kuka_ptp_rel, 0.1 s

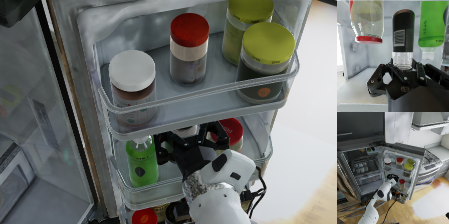R joints -39 -38 -7 -141 -17 181 13, 396 -376 523, 71 -67 -23, 69 73 0, 63. Camera 128 88 1329, 30 -47 -83, -84 -54 0

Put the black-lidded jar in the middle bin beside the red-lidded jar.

PTP_REL {A1 -0.36, A2 0.07, A3 0.18, A4 -0.75, A5 0.03, A6 0.81, A7 0.00}
GRIP(22.5)
